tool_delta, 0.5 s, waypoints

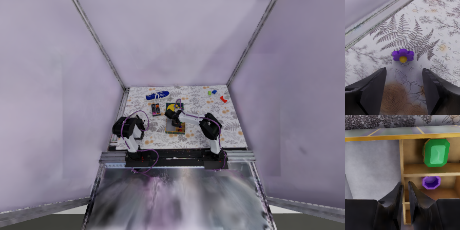R 16 924 432, 4 92 38, 100 0 -9, 10. L -383 922 485, -66 21 73, 74 0 67, 49. Camera 958, -2 86 50, 100 2 0

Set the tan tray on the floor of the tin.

R505497500500502499499 L500500500500500500501
